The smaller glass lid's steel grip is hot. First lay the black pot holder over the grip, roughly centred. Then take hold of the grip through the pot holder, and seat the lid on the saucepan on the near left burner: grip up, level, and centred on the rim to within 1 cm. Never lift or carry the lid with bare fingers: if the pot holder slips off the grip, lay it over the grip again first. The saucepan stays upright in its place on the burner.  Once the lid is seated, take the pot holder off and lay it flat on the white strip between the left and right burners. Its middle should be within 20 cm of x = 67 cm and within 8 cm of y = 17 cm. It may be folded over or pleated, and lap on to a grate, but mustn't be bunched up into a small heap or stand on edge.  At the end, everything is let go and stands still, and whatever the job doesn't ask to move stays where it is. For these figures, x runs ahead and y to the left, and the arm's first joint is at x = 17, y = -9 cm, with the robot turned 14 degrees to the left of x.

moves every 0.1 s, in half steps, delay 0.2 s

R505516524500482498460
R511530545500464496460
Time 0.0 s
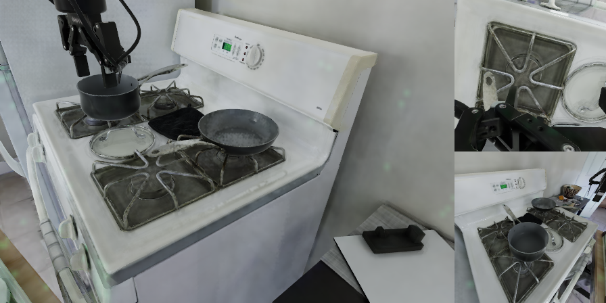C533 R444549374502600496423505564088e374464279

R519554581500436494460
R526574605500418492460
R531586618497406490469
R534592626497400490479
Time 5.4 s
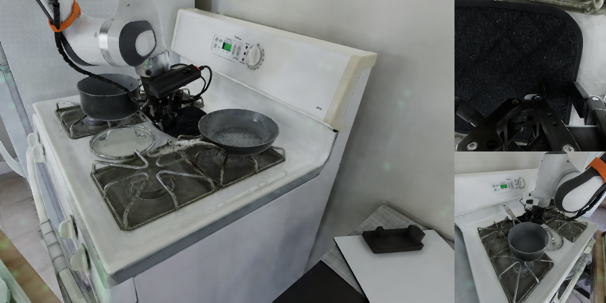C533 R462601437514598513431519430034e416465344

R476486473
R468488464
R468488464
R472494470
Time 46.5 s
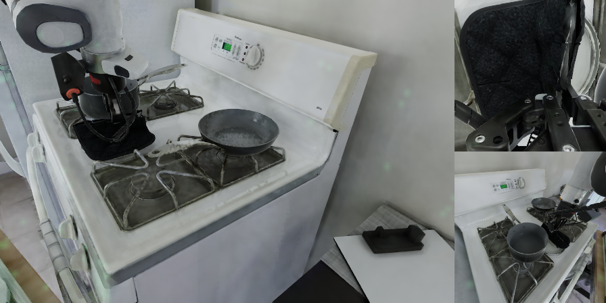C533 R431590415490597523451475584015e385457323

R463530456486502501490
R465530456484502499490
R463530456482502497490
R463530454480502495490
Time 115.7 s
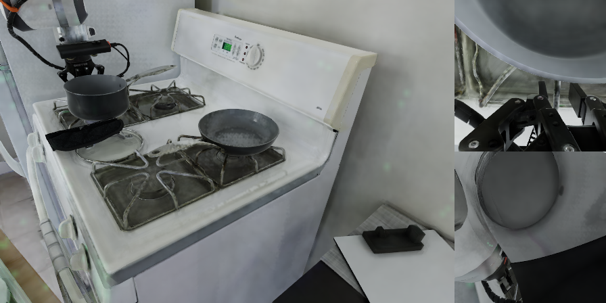C533 R391596470507600500421506439031e422483365

hold
R498480502
R496460504
R494432506
R494412508
R502382508500524500500
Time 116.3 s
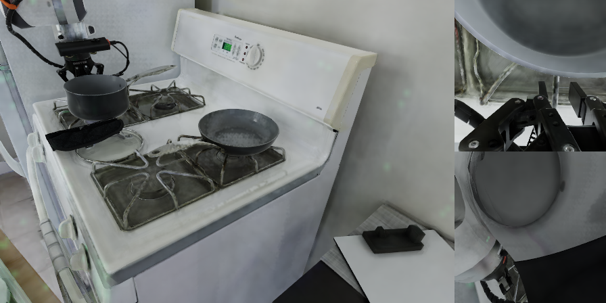C533 R390592470507600499421505439031e421481364

R508360506502546500500
R524360493502572502494
R535370478504588500494
R550410457504598500500
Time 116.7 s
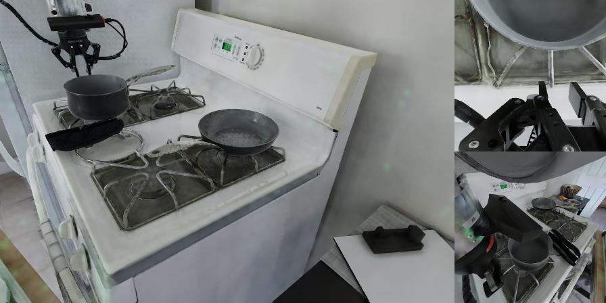C533 R390573471506600498412505452029e418476360

R559446444504604500500
R568476430504608500500
R575494419504608498500
R579500417504610496500
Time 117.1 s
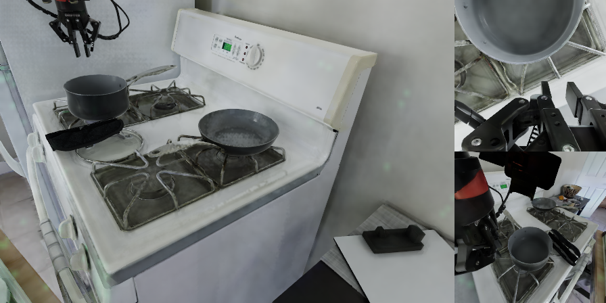C533 R397560466503600497400503498024e415469351

R581498417506610496500
R581498421508610496500
R584498423508610494500
R598506426510606507500
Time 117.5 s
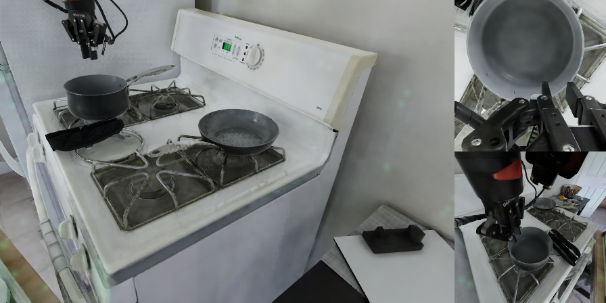C533 R407559455500600494413503549024e411463341

R608512427513604521500
R626520432516602531500
R638526436516600537500
R637532442518598539500
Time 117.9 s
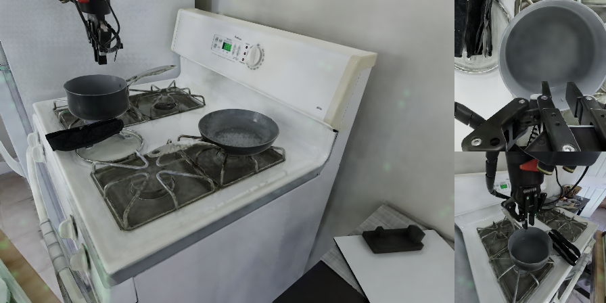C533 R421559445488599500447494585024e407459332

R629536448516596539500
R598556470518576539500
R570574490518556537500
R531594516520532531500
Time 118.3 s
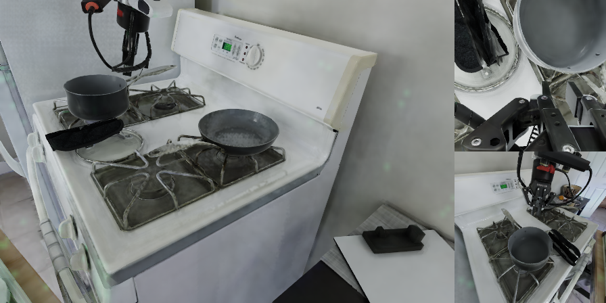C533 R442564437468592521498478597024e408458327

R506608538520514527500
R493610549517504523500
R491606553517500523500
R491596553515500519500
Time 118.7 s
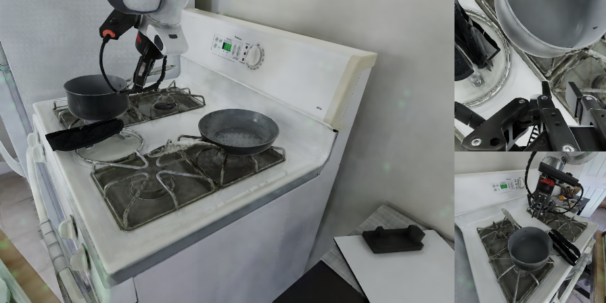C533 R443575439459585532509470595024e415460330

R493584553515500517500e576546560
R499558544511500513500e553536547
R504538532506502508500
R509522521
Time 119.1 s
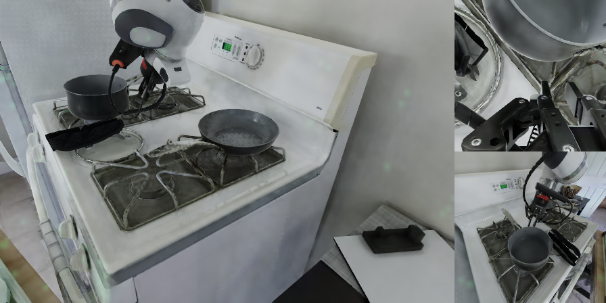C533 R440586444450579537511464593024e424464335

R511514515
R511512511
R508514508
R506516506
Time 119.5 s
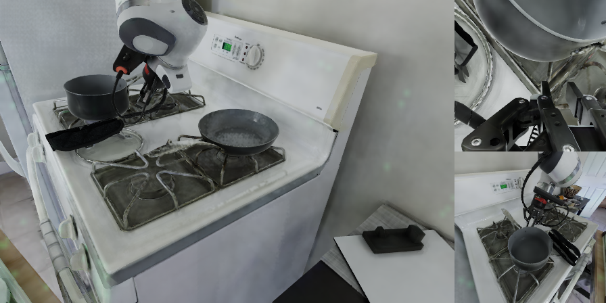C533 R440587446450578538511462592024e426465338

R504514506
R504510504
R502504504
hold
